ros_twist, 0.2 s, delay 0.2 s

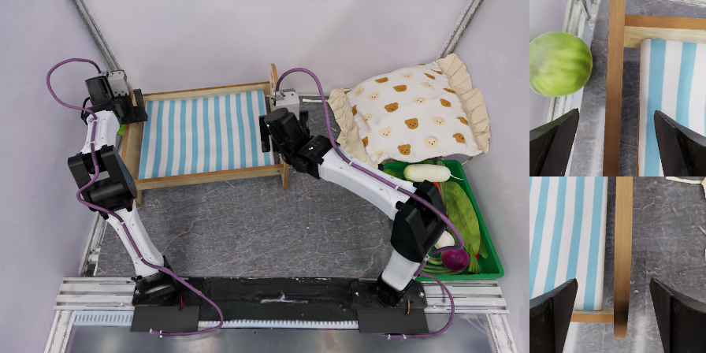R 393 -12 220, 86 14 -49, 16 -99 0, 76. L 544 483 130, 75 9 -66, 14 -99 2, 77. Camera -161 9 949, 50 3 -87, 1 -100 -3

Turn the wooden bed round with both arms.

right_twist: {linear: {x: 0.003, y: -0.003, z: -0.014}, angular: {x: -0.02, y: 0.01, z: -0.01}}
right_gripper: {position: 0.076}
left_twist: {linear: {x: 0.014, y: 0.008, z: -0.021}, angular: {x: 0.02, y: 0.00, z: 0.01}}
left_gripper: {position: 0.076}
